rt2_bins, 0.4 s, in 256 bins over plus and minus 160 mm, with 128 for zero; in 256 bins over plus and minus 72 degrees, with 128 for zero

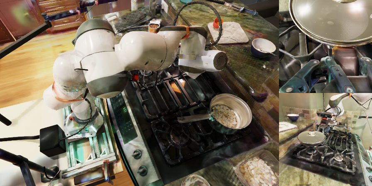R 598 86 131, 9 74 -67, 99 -12 -1, 39. Camera 122 -515 840, 18 54 -82, 95 -32 0

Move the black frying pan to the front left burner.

0 117 127 128 128 128 129 255
